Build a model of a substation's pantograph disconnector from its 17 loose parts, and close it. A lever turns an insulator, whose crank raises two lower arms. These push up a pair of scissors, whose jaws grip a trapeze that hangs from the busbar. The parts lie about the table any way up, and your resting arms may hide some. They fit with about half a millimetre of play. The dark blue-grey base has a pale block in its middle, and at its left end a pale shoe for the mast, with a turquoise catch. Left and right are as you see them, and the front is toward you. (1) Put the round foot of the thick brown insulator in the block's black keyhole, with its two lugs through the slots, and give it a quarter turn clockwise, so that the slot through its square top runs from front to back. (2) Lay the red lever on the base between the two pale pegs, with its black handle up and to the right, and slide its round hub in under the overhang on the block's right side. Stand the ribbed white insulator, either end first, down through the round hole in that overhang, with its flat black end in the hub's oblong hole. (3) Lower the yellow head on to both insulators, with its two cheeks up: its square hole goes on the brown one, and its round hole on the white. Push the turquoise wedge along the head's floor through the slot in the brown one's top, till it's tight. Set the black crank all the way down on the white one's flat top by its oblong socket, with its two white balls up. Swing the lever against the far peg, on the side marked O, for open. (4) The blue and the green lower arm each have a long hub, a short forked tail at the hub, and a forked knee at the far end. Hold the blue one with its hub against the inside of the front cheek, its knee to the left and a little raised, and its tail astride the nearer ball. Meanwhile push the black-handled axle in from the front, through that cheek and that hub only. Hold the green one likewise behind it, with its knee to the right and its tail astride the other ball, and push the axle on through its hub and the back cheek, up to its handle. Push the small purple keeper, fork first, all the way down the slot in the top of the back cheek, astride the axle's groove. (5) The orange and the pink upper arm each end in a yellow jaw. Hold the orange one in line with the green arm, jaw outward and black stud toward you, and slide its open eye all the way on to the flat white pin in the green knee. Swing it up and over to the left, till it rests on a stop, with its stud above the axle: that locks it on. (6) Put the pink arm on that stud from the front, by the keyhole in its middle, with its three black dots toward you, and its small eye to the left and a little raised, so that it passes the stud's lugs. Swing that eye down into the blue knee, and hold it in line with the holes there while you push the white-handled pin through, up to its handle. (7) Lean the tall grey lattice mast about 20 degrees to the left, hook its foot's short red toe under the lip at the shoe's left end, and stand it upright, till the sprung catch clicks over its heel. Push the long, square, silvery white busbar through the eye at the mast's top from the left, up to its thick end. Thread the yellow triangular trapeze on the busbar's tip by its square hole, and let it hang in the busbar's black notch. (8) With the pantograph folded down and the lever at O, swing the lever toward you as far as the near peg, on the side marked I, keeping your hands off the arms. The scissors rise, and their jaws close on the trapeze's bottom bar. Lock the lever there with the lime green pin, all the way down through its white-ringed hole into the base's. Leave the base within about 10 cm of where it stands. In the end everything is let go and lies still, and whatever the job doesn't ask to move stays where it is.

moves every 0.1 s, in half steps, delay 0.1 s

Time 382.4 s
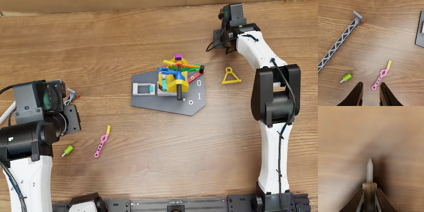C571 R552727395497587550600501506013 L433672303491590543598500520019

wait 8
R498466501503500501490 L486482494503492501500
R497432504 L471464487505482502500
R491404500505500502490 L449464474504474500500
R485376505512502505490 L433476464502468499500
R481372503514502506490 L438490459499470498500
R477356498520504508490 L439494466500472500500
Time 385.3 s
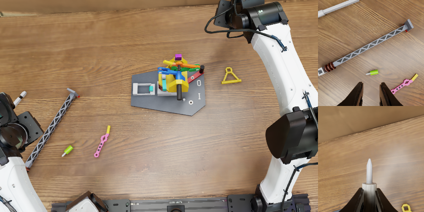C571 R542669380491576565597522487013 L409668292475590537582499558019

R468404458514508515490
R465402452515508517490
R457388450518508518490
R465394457519506515490
R464392453520508517490
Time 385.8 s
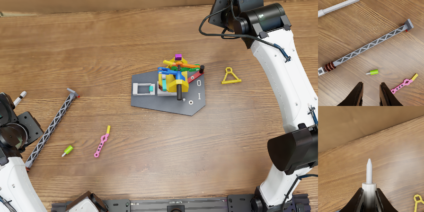C571 R536659374489572568594530484013 L409667292475590536582499558019

R463396447516510519490
R456394442515510522490
R450388438519508524490
R448390434519508524490
R449396432516508523490
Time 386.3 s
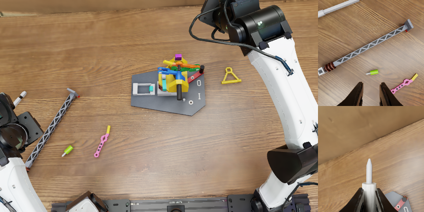C571 R526645365484567573589542481013 L409667292475589537582499558019

R443408430513508522490
R440420432511508522490
R440428432510506520490
R437444435506504517490
R436462438504504513490
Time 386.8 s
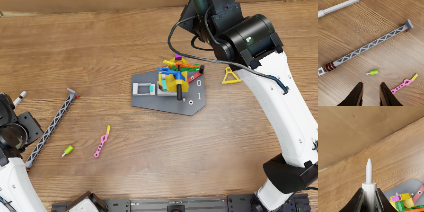C571 R513637356480564574585550481013 L409667292475589537582499558019

R433474441502502513490
R456482459502504508490
R456494464500502504490
R447512466497500499490
R431526458495496498490
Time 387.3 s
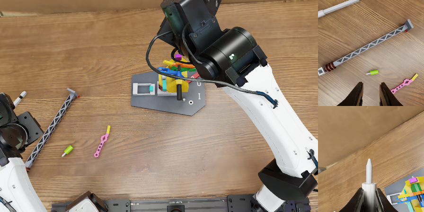C571 R502635347476563574582554481013 L409667292475589537582499558019

R447520468
R455526471496498495490
R455534471494498492490
R441550466492496488490
R452538475496496491490
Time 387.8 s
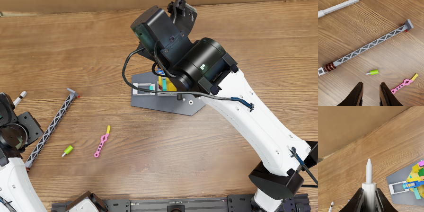C571 R489643340476568569585549481013 L409667292475589537582499558019

R455538477496496491490
R457540476497494490490
R447556473496492487490
R457546476495494489490
R457556481496494487490
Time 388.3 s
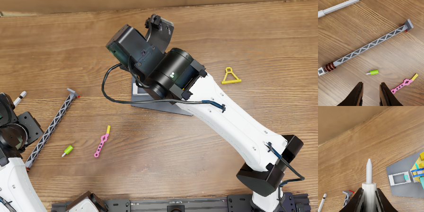C571 R481651337477572566588544483013 L409667292475589537582499558019

R454560483496492487490
R447564479497490484490
R445572478496488482490
R447574479495488480490
R449568483496488482490
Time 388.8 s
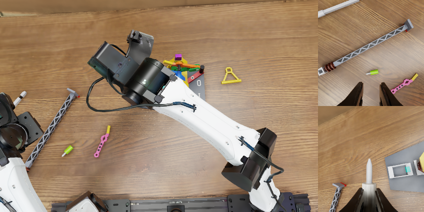C571 R472665334480577561593535485013 L409667292475589537582499558019

R452564484497488481490
R454564483497486481490
R455566482499484480490
R468540485499488485490
R467542487502488486490
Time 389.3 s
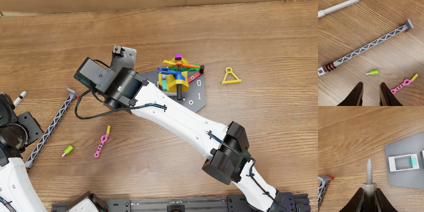C571 R463683332487583555597523490013 L409667292475589537582499558019

R463544489502486486490
R458562487500484482490
R456576488499484480490
R460580486498484479490
R464576486498484479490
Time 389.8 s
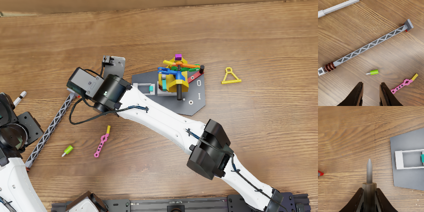C571 R458696332490585552599515494013 L409667292475589537582499558019

R465572488499484480490
R468566489501484484490
R474560488501486484490
R477548489502488486490
R481524489503490492490
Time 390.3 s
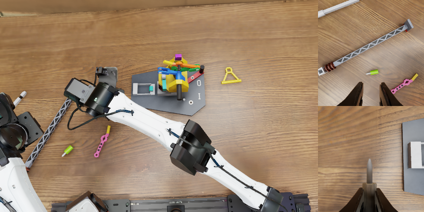C571 R453712332496587548600505500013 L409667292475589537582499558019

R487520491504490494490
R489516492505492496490
R497522488503494492490
R497516488504494494490
R496514491505494496490
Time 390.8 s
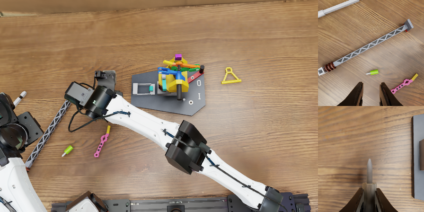C571 R451718333496587549600504501013 L409667292475589537582499558019

R499514489501494493490
R497500490502494495490
R494498492505494496490
R494500492505494497490
R494500492503494496490
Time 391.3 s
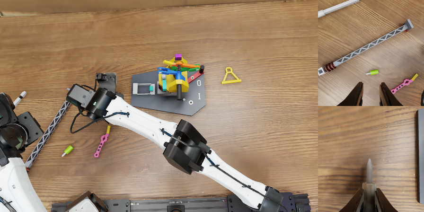C571 R451722333496587549600503502013 L409667292475589537582499558019

R501498488502494495490
R497488490503494496490
R496488491503494496490
R497486490503494496490
R496486491
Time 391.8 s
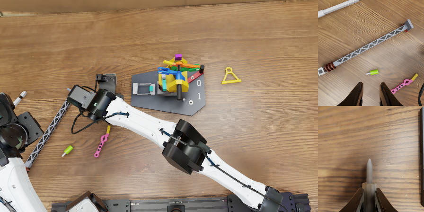C571 R451724333498587548600501503013 L409667292475589537582499558019

R494486492
R497486495
R499488498
R501488502
R501488502
